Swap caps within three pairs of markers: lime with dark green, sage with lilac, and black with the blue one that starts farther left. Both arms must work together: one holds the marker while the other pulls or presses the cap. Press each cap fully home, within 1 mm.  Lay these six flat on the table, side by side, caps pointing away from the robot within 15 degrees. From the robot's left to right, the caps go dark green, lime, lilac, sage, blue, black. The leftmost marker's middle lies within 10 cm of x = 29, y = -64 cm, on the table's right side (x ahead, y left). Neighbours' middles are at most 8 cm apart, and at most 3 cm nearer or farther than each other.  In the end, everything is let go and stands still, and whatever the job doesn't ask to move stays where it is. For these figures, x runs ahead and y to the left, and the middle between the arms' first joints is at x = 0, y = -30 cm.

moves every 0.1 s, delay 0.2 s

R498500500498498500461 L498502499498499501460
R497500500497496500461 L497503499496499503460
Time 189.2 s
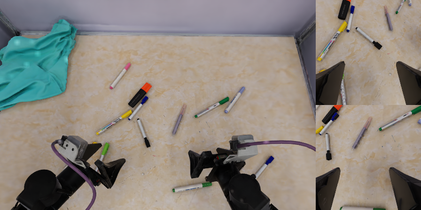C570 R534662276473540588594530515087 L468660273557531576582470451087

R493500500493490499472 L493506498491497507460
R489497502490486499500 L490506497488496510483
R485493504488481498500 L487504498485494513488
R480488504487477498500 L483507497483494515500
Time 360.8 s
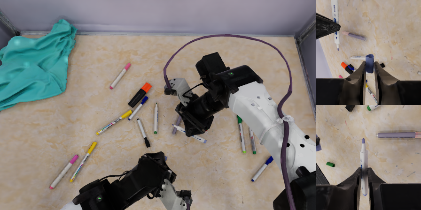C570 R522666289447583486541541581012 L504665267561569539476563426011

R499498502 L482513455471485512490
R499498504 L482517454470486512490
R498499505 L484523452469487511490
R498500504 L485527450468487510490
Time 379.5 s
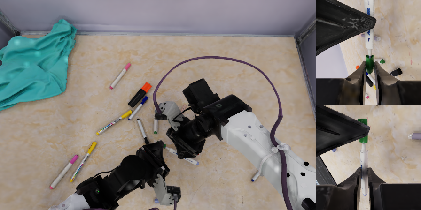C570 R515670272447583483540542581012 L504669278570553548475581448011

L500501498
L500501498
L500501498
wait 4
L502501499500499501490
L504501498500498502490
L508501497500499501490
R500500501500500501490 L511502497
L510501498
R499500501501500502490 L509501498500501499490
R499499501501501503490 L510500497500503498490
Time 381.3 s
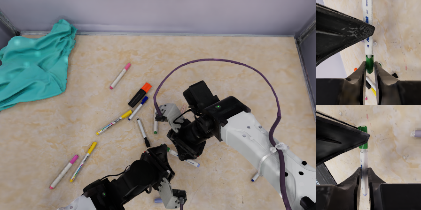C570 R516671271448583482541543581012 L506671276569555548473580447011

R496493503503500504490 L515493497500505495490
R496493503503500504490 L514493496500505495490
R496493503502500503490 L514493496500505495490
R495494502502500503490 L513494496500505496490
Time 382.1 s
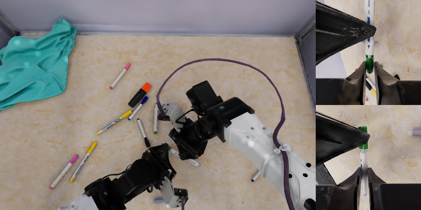C570 R517671272446583484541543580012 L507671276569554548474581447011

R494497501 L510498494499505497490
R494497500 L509498494499505497490
R494498500 L509498494499505497490
R494498500 L509498494499505497490
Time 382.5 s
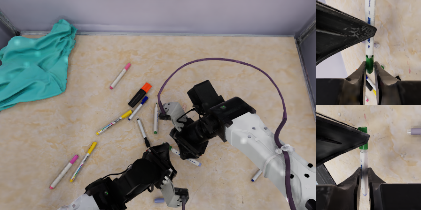C570 R517671272446583484542543580012 L508670277569553548474581447011

R494498500 L509497494499505497490
R494498500 L509498494499505497490
R494497500 L509498493499505498490
R494498500 L509497494499505498490
R494498500 L509498494499505498490
R494498500 L509498494499505497490
R495498500 L509498493499505497490
R496498499 L507498494499505498490
R496498499 L507498494499505497490
R496498499501499502490 L508498494499506497490
R497498499 L508498494499507496490
R496498499 L508498494499507496490
R497499499 L508498494499507496490
R496498499 L508498494499507496490
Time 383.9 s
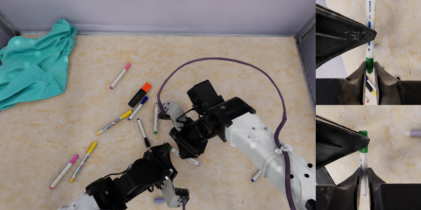C570 R517671273445582485541542581012 L508670277570553548474581447011

R496498499 L508498494499507496490
R497499499 L508498494499506496490
R497498499 L508498494499506497490
R496498499 L508498494499506497490
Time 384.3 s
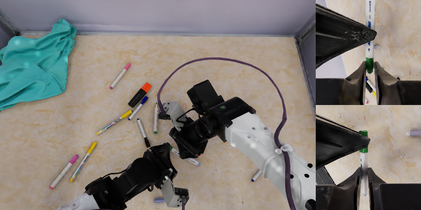C570 R517671273445582485542542581012 L508670277571553547475581447011

R496499499 L508498494499506497490
R496498499 L508498494499506497490
R496498499 L508498494499506497490
R496499499 L508498494499506497490
R496498499 L508498494499506497490
R496499499 L508498494499506497490
R496498499 L508498494499506497490
R496498499 L505498495500503498490
R497498499500498500490 L501498496501501500490
R497498499499498499490 L497498498502498502490
R497497499499497498490 L494498499502496503490
R497497499499497498490 L494497499502496503522
R497497499499498498490 L494498499502496503522
R497498500499498498490 L494498500501497502519
R513508501498501492490 L488499507502494503500
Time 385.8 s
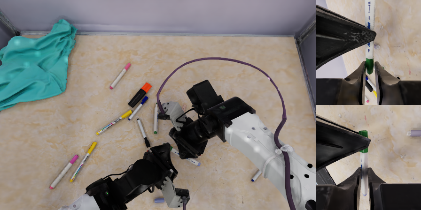C570 R515669272443581484539543582012 L509670276571553547474581448021

R513508501497502492490 L489498507502495503500
R513509501497502492490 L489498507502495503500
R513511501498502493490 L489498507502495503500
R513511500498501493490 L490498506502495502500
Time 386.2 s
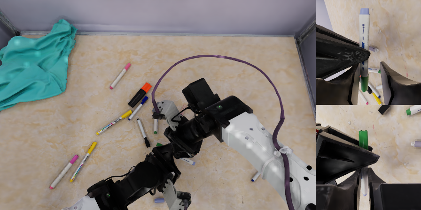C570 R512667272442579483536544582012 L510670275571553546474581447031

R513510500499501493490 L490498506502495502500
R512508499499501494490 L486494502502496502500
R509506499499501495490 L483492498501497502500
R507503499500500497490 L481492493
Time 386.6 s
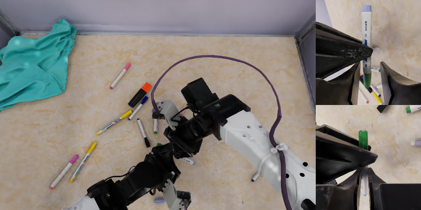C570 R513669272444581482537544582012 L509670275570553548474581448031

R505502499 L479498490499498503500
R511501501500503498490 L482505489497497504500
R515499503501505499490 L484514487494497507500
R528497506503511498490 L486522482487495509500
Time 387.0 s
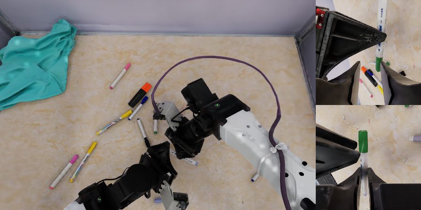C570 R515669272446583483539543582012 L507662274571550550477583450032

R537495507505515498490 L487523478483492510500
R533491507506514498490 L489518481484492509500
R533488513509515499490 L491510481483491507500
R533490515509516498490 L489510480482489507500
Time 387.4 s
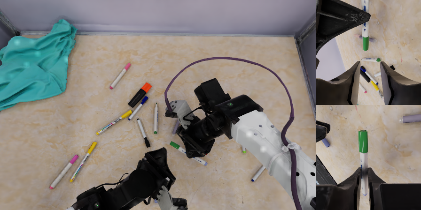C570 R524671274449585487549541577012 L505665269566558547473577442032

R534495512507516498490 L488511480482489508500
R538495514507518497490 L488512477480489508500
R538495515508518497490 L487512476479489509500
R535495513508517497490 L486513477480489509500
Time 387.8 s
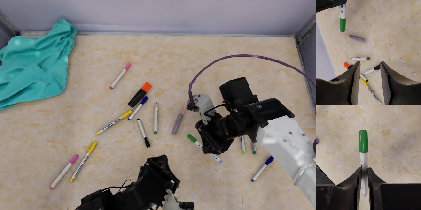C570 R535668277451587500561535571012 L505664264561567542474567431032

R537496514508518496490 L487514475479490509500
R538496515508518495490 L486517473478490509500
R536497515508517496490 L487519474479490509500
R538497516508518495490 L489520472478491508500
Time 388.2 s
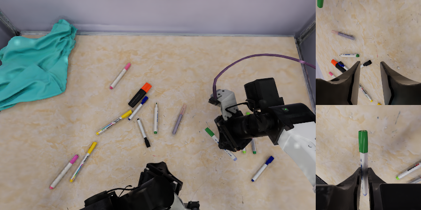C570 R548668281456589512574528561012 L504662259555575537479555419032

R539497516508519495490 L489523469476491509500
R536497515507518495490 L490522471477492508500
R539498516507518494490 L490523470476491508500
R540499516507519494490 L490524469475491507500
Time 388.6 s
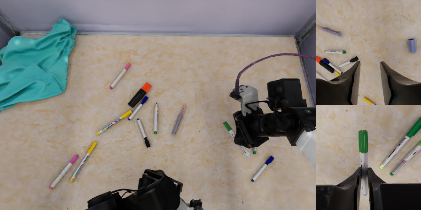C570 R560668285464591523585521548012 L503663253550582529484541410032

R538499516507518494490 L491525469476492507500
R540502517507518494490 L492528469477492506500
R541505517507519493490 L493530470477493506500
R539507517506518494490 L493530471478493505500
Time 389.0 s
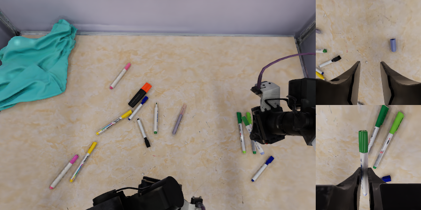C570 R573668288475592531593515533012 L502665247546587518491525404032

R539514517505518493490 L493529475481494505500
R539520517504518493490 L492527478483495505500
R537522517504517494490 L491527481486496506500
R533527515504516494490 L490526484488498506500
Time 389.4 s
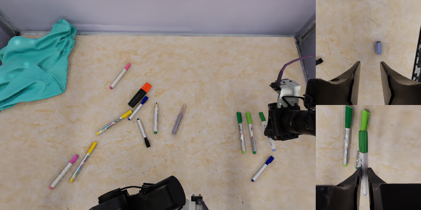C570 R585670291486592537598507518012 L503668242545589508497511401032

R529531515504514495490 L489524487490498506500
R519532513504510496490 L489522488492499506500
R512531511505507497490 L489522490493499506500
R506524510505505498490 L489521490493500506500
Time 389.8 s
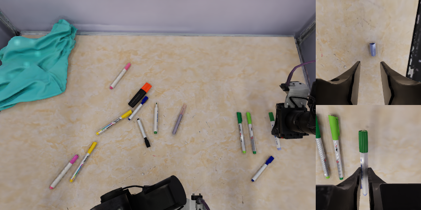C570 R594678293496593537600502505012 L503670240545589504499506400032

R504518510506503499490 L489521490493500506500
R504512511506503499490 L490519492494500505500
R503509509506503499490 L493512495496500504500
R502506507505503499490 L497504498
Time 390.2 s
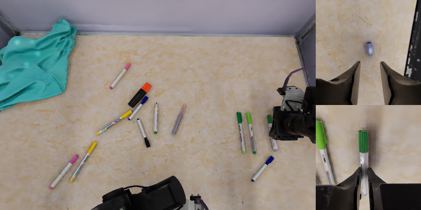C570 R596685294498593537600501503012 L502672238544590502499503400032

R502504506504503499490
R501502506504502500490
R501502505503502500490
R501501504503502500518
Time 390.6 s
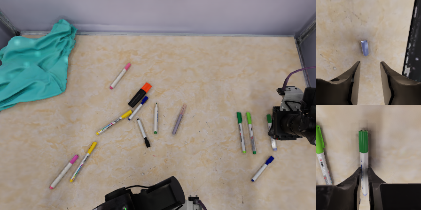C570 R596687295499592539600500502012 L500675237541591498498499400032

R501500504502502500518 L500498501
R500497502502502500517 L500498501
R500494502 L501498502
R500485502 L501498502
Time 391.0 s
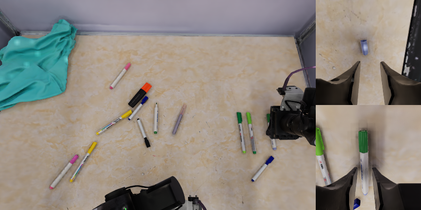C570 R596687295499592540600500501028 L500676236540592498498499400032

R500475502 L502498502
R492463503 L502498502
R484450507 L502498502
R485452509504500499500 L502498502
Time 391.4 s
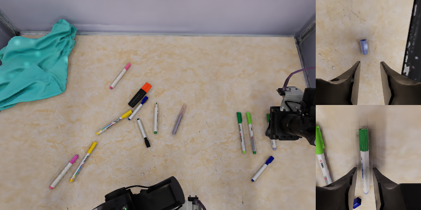C570 R596686294499592538600501501029 L500676236540592498498499400032

R473458509504500499507 L502498502
R465468506502500500507 L501499501
R458472505500501500505
R454471507
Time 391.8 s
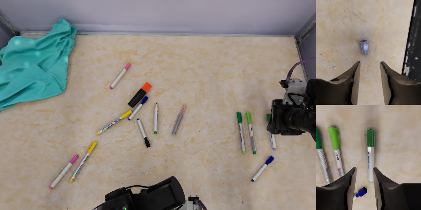C570 R592677297500592540600500500033 L500675237540591498498499400032

R455471509503502499500
R455473509504503499500
R468476507504503499500
R468478508504504499500
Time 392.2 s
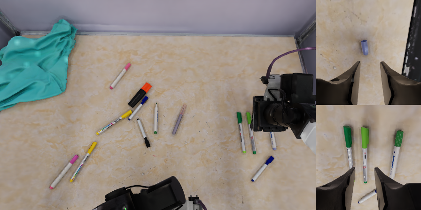C570 R577674298499593538600500503035 L500675237540591498498499400032

R467480509504504499500
R459480511504503499500
R465483509503502500500
R465488508502503500500
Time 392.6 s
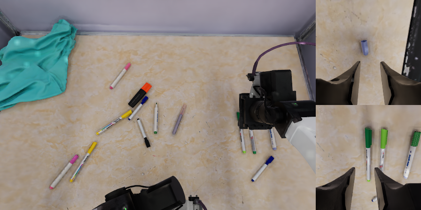C570 R567671299500592539600500502035 L500675237540591498498499400032

R466493507501504499500
R459494508501503499500
R464493507
R464492508
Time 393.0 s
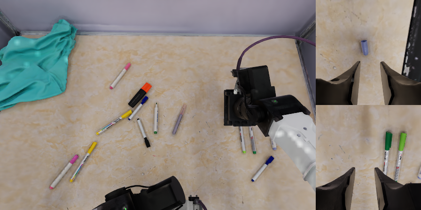C570 R555669301500592540600500501035 L500675237540591498498499400032

R465491508501504499500
R458491510501503499500
R464492507
R465494505
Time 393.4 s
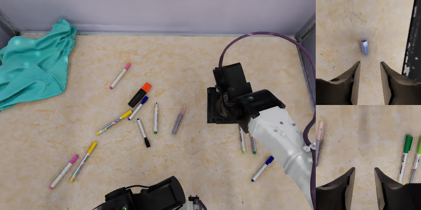C570 R544669303500592540600500501035 L500675237540591498498499400032

R466494505501503499500
R459494508502503498500
R465494505502502499500
R465496504
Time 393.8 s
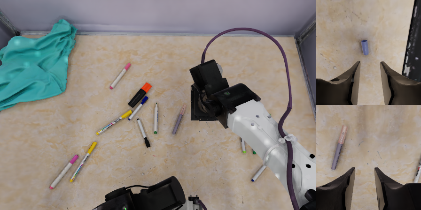C570 R532670305499592540600500501035 L500675237540591498498499400032

R466498504501503498500
R459498508502503498500
R466498505
R469500501
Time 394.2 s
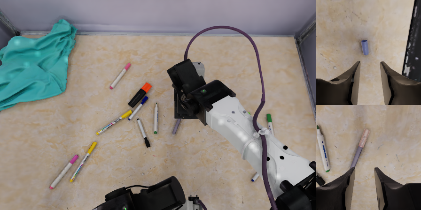C570 R521671307500592540600500501035 L500675237540591499498499400032

R476500502
R476498505502502499500
R476500504
R480499501
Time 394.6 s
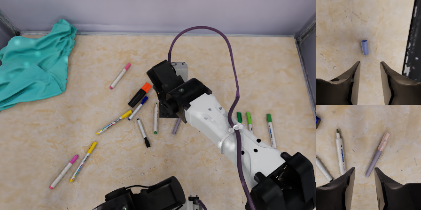C570 R512673307500592540600500501035 L500675237540591499498499400032

R485497501
R488495501
R489495501
R488495502
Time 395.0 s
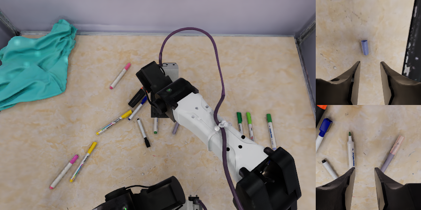C570 R506676308500592540600500501035 L500675237540591499498499400032

R487496502
R488497501
R490496500
R493494500
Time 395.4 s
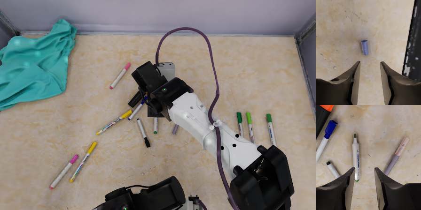C570 R503677309500592540600500500035 L500675237540591499498499400032

R495493500
R496492500
R496492500
R496492500
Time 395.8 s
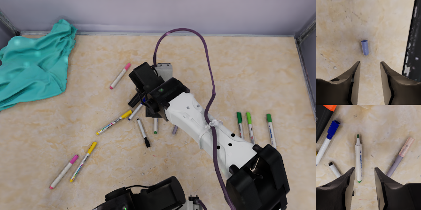C570 R502677309500592540600500500035 L500675237541591499498499400032

R496493500
R498496500
hold
R502501500
